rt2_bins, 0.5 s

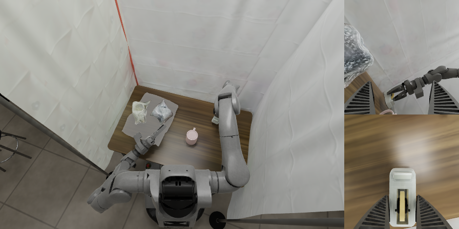R 566 -324 76, 10 -5 -99, 49 87 1, 56. L 432 85 152, 66 -71 23, -45 -14 88, 119. Camera -136 22 1375, 48 0 -88, 1 -100 0

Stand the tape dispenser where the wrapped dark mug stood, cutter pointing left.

0 124 94 135 128 127 84 223 128 128 128 128 128 128 0
